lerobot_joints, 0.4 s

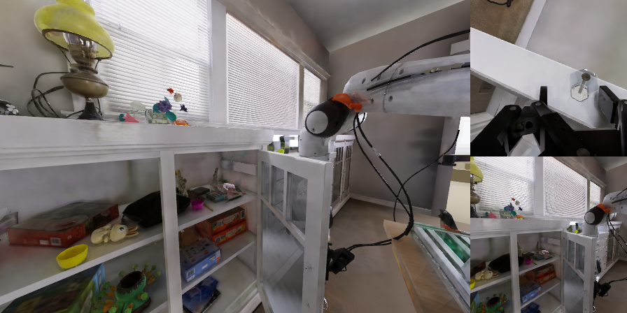R joints -23 76 -10 -103 59 103 -113, 309 -21 -541, -11 93 -36, -35 31 89, 56. Camera 266 453 -51, 59 -80 -11, -81 -59 -1
{"j1.pos": -23.2, "j2.pos": 76.0, "j3.pos": -10.1, "j4.pos": -103.5, "j5.pos": 59.4, "j6.pos": 102.9, "j7.pos": -112.6, "grip.pos": 64}

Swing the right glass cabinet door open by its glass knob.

{"j1.pos": -26.1, "j2.pos": 74.3, "j3.pos": -15.0, "j4.pos": -101.2, "j5.pos": 54.6, "j6.pos": 96.7, "j7.pos": -110.5, "grip.pos": 100}
